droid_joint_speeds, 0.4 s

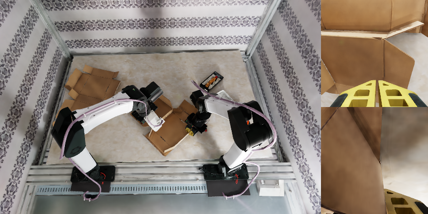R joints 21 95 49 -49 -23 66, 191 -156 25, -22 33 -92, -72 -69 -7, 2. L joints -46 97 78 -59 -4 89, 240 48 124, 19 -10 -98, -66 72 -20, 0. Camera -169 -28 936, 49 2 -87, -1 -100 -2

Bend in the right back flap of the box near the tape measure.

[0.00, 0.00, 0.00, 0.00, 0.00, 0.00, 1.00, -0.15, -0.27, -0.37, 0.13, -0.09, -0.14, 1.00]
